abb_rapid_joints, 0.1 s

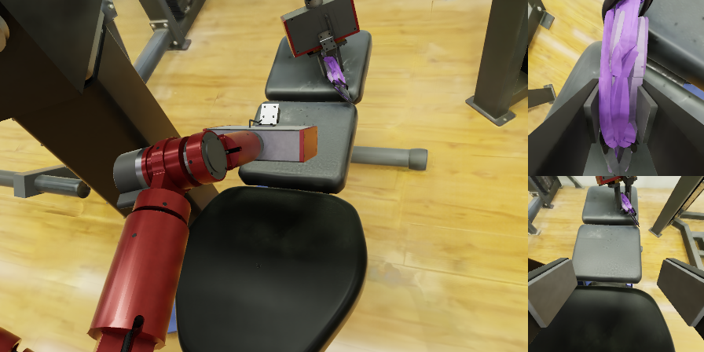R joints 134 -63 5 106 37 -43 -166, 326 -119 161, 23 65 -73, 94 -35 -1, 78. L joints -113 -107 125 -55 -13 70 49, 454 151 37, 5 -31 -95, -99 -11 -2, 26. Camera 381 -587 689, -15 59 -79, 96 -12 -27
T_ROB_R: MoveAbsJ [133.6,-62.8,5.0,106.4,36.5,-43.1,-165.5], vmax, fine, tool0;
T_ROB_R: g_MoveTo 77.7;
T_ROB_L: MoveAbsJ [-112.5,-106.8,125.0,-55.4,-12.9,70.0,48.6], vmax, fine, tool0;
T_ROB_L: g_MoveTo 25.7;

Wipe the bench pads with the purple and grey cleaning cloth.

T_ROB_R: MoveAbsJ [137.3,-62.8,0.2,105.2,37.2,-39.4,-165.2], vmax, fine, tool0;
T_ROB_R: g_MoveTo 77.6;
T_ROB_L: MoveAbsJ [-112.7,-106.8,125.0,-55.2,-12.9,69.9,48.6], vmax, fine, tool0;
T_ROB_L: g_MoveTo 0.0;
